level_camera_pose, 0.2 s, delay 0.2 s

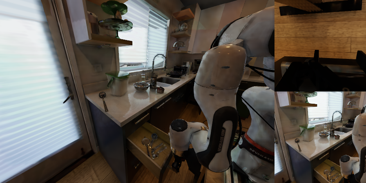R 267 611 329, 23 97 7, -70 21 -69, 70. Camera 377, 0 37 93, 100 -1 0
R567653332523597507430521431070

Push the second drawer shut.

R549655349511597520422521441070
